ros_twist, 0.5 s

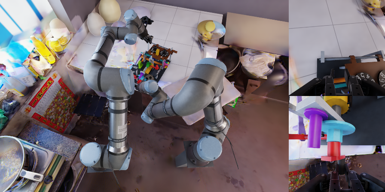R 493 66 34, 46 32 -83, -39 -76 -51, 17. L 812 -40 195, 22 -39 -90, -58 -79 20, 27. Camera -122 18 1068, 47 0 -89, -4 -100 -2

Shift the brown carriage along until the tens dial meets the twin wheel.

right_twist: {linear: {x: 0.000, y: 0.000, z: 0.000}, angular: {x: 0.00, y: 0.00, z: 0.00}}
right_gripper: {position: 0.000}
left_twist: {linear: {x: -0.016, y: -0.002, z: 0.047}, angular: {x: 0.01, y: -0.01, z: 0.00}}
left_gripper: {position: 0.027}
